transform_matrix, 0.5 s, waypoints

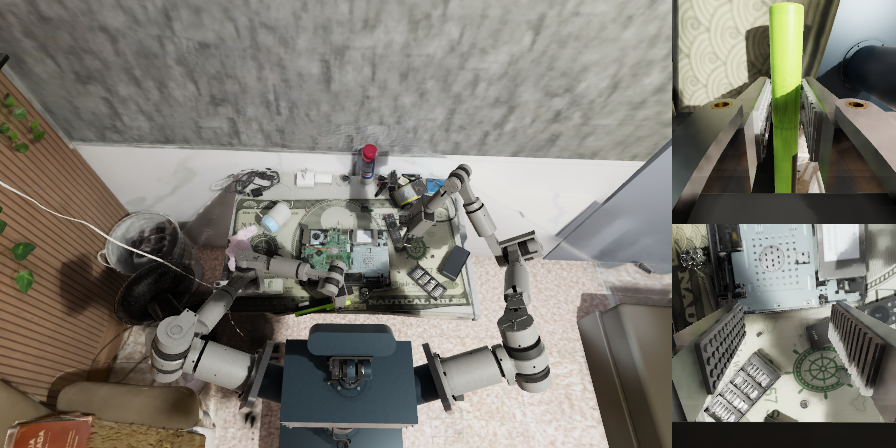R 468 -192 189, 1 30 -95, 100 -9 -2, 54. L 273 26 34, -1 0 -100, -96 -26 1, 18. Camera -162 29 1341, 51 0 -86, 2 -100 1
right matrix: 0.090 0.996 0.008 0.468 0.949 -0.088 0.302 -0.192 0.301 -0.020 -0.953 0.189; gripper: 0.054
left matrix: 0.264 -0.965 -0.008 0.273 -0.965 -0.264 0.000 0.026 -0.002 0.008 -1.000 0.034; gripper: 0.018

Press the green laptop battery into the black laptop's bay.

right matrix: 0.089 0.996 0.009 0.468 0.950 -0.087 0.300 -0.192 0.300 -0.018 -0.954 0.189; gripper: 0.055
left matrix: 0.263 -0.965 -0.004 0.275 -0.965 -0.263 -0.006 0.026 0.004 0.006 -1.000 0.068; gripper: 0.000
